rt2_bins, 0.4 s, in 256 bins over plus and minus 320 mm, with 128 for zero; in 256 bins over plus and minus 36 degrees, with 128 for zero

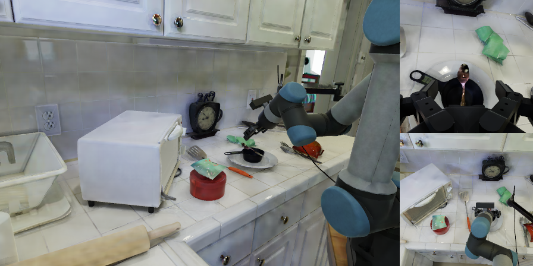R 435 -273 127, 47 -52 -71, -54 -81 23, 85. Camera 241 742 441, 38 -88 -30, -91 -41 5

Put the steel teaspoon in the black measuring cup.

1 128 128 128 128 128 128 0
